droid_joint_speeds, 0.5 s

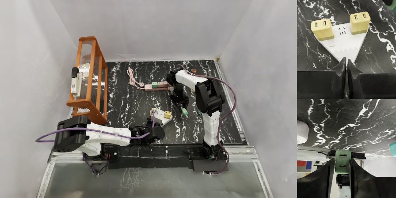R joints 25 124 94 -84 -1 1, 251 -188 71, -37 -16 -91, 40 -92 0, 26. L joints -81 85 41 1 -46 -35, 156 -22 97, 79 -39 -48, -44 -90 1, 0. Camera -121 9 845, 51 2 -86, 0 -100 -3

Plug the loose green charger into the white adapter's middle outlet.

[0.00, -0.49, -0.11, 0.04, -0.23, -0.09, 1.00, 0.00, 0.00, 0.00, 0.00, 0.00, 0.00, 0.99]
